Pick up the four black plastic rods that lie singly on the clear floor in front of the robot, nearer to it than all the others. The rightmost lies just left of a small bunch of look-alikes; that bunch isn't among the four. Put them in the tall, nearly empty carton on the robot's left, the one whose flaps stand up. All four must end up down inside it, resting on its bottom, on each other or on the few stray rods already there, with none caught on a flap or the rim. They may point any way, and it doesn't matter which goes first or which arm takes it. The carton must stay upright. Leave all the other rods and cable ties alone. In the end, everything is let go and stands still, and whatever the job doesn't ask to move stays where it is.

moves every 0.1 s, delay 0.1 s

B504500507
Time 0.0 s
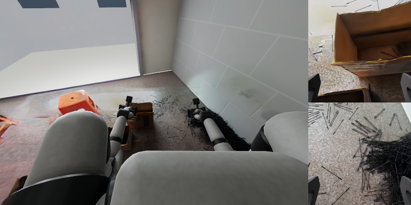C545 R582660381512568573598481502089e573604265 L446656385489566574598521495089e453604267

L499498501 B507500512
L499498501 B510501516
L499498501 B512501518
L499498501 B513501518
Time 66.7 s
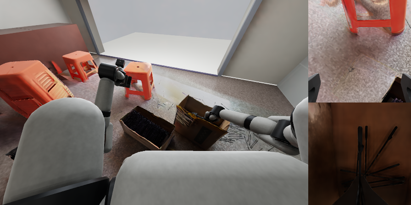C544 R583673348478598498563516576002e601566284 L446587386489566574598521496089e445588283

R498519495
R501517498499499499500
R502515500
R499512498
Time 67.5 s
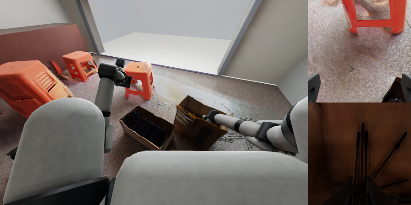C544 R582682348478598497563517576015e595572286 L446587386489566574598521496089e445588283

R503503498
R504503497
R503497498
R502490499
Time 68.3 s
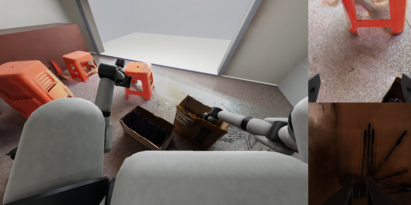C544 R581672347477597496563518576015e601566284 L446587386489566574598521496089e445588283

R509439504503501500500
R510440503503501500500
R510441501504501500500
R508441500504501500500
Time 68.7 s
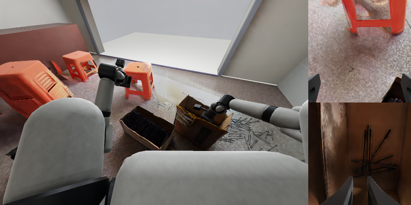C544 R582648349474597500563517576015e610551279 L446587386489566574598521496089e445588283

R510442498504502499517
R510441497505502499517
R513442492505501499509
R517443487505500499500
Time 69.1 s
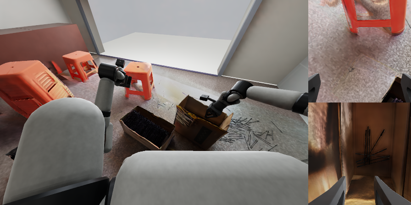C544 R583625347473596506564514576031e615535272 L446587386489566574598521496089e445588283

R525452476504498497500
R530461466502496496500
R529480462499496497500
R527493465499496497500
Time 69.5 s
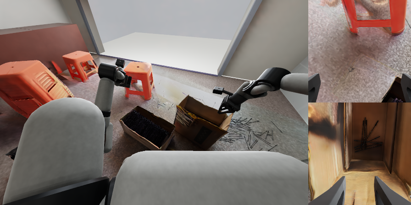C544 R593606339475596510561507579031e617518259 L446587386489566574598521496089e445588283

R524500466499496496500
R515500476499497497500
R515504477499497497500
R516508472499496498500
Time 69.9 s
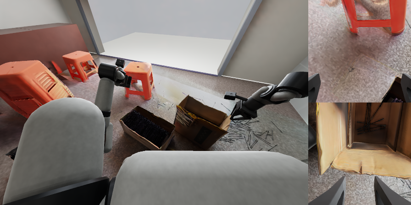C544 R601605328479597509557505582031e616509249 L446587386489566574598521496089e445588283

R519512464498497497500
R516508475498498497500
R511510478499498498500
R512515473500497498500
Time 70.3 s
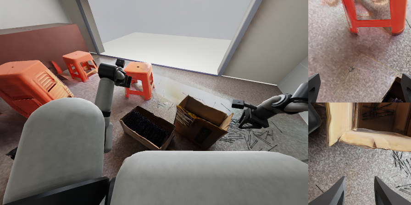C544 R607608318482598506554505584031e614505244 L446587386489566574598521496089e445588283

R516519465499497497500
R512512476
R510513479501499498500
R510518475501498498500
